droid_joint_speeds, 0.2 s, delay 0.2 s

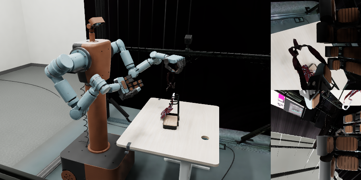R joints 125 -92 76 107 75 -85 25, 412 -141 307, 94 12 32, 17 -97 -15, 82, tips -76 -62 116, -96 -155 118, -72 -168 115, -14 -82 61, 5 -92 53. L joints -119 -98 -108 99 -44 -57 -126, 587 211 312, 4 -2 -100, 100 -8 4, 4, tips -68 86 95, -66 100 99, -41 102 92, -12 82 60, 8 92 52. Camera 851 -1410 766, -32 88 -34, 94 34 0

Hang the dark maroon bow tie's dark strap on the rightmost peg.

[0.10, -0.66, -0.68, -0.14, -1.36, 0.42, 0.80, 0.29, -0.003, 0.017, 0.009, -0.020, -0.036, -0.010, -0.019, -0.036, -0.011, 0.000, 0.000, 0.000, 0.000, 0.000, 0.000, -0.25, -0.50, 0.25, -0.44, 0.61, 0.43, -0.08, 0.99, 0.000, 0.000, 0.000, 0.000, 0.000, 0.000, 0.000, 0.000, 0.000, 0.000, 0.000, 0.000, 0.000, 0.000, 0.000]
